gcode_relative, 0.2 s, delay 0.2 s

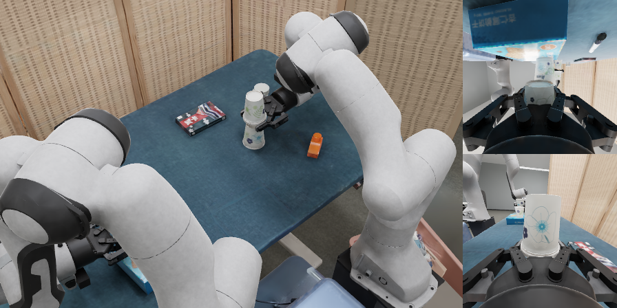R 539 -257 97, 3 98 -19, 100 -2 5, 70. L 372 240 136, -2 -99 -12, 100 -2 -1, 56. Camera -332 454 1088, 57 -41 -71, -59 -80 -1

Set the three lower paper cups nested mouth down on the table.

T1 G91 G1 X0.0 Y0.0 Z0.0 A0.0 B0.0 C0.0 S70.0
T2 G91 G1 X-0.2 Y0.0 Z-4.7 A0.0 B0.0 C0.0 S55.6
